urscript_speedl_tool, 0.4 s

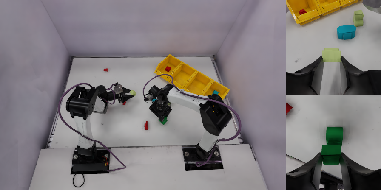R 131 875 367, -7 100 -2, 67 6 74, 31. L -64 851 522, 95 2 30, 30 11 -95, 31. Camera 931, 1 86 51, 100 -1 0

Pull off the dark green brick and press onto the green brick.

speedl(in_tool([0.000, 0.000, 0.001, -0.01, 0.00, 0.00]), a=5) # right
rq_move(255) # right
speedl(in_tool([0.000, 0.000, 0.000, 0.00, 0.00, 0.00]), a=5) # left
rq_move(255) # left
